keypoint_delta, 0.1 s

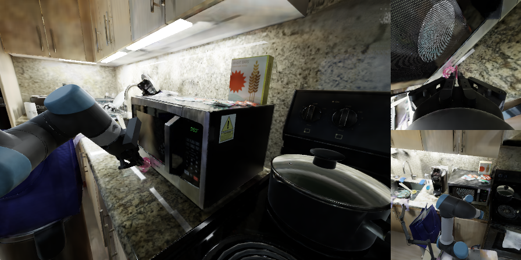R -189 256 495, 28 78 56, 10 56 -82, 5. Camera 337, 1 26 96, 100 -4 0

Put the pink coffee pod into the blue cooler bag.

R492483493501502497500497504
